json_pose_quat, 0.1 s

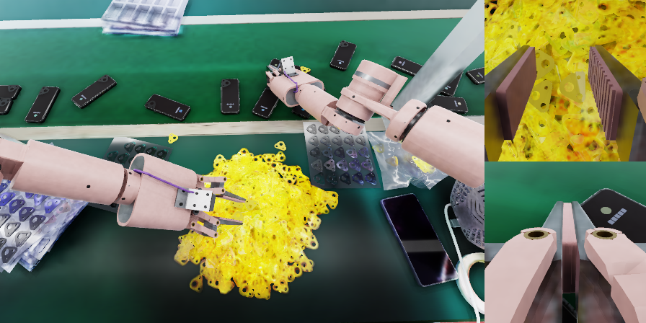R 699 -213 18, 85 26 -46, 29 -96 0, 0. L 306 -115 75, 4 -65 -76, -97 17 -19, 32. Camera 195 -128 497, 44 0 -90, -3 -100 -1
{"right": {"position": [0.699, -0.213, 0.018], "rotation": [0.077, -0.845, -0.127, -0.514], "gripper": 0.000}, "left": {"position": [0.306, -0.115, 0.075], "rotation": [0.198, 0.580, -0.738, 0.282], "gripper": 0.032}}

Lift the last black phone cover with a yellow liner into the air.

{"right": {"position": [0.710, -0.217, 0.018], "rotation": [0.068, -0.847, -0.112, -0.514]}, "left": {"gripper": 0.033}}
